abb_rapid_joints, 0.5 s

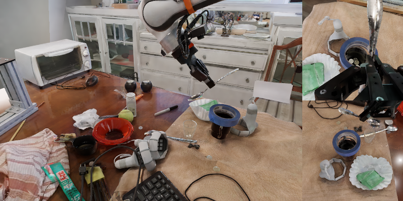R joints -1 42 -5 -67 -9 66 -22, 538 -96 226, -70 -12 -71, -24 97 7, 7. Camera 385 523 511, 47 -73 -50, -85 -53 -1
MoveAbsJ [-1.2,42.4,-5.0,-67.1,-9.2,66.1,-21.8], vmax, fine, tool0;
g_MoveTo 7.0;

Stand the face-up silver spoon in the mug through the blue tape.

MoveAbsJ [1.1,47.3,-7.4,-64.0,-16.4,52.5,-23.1], vmax, fine, tool0;
g_MoveTo 0.0;
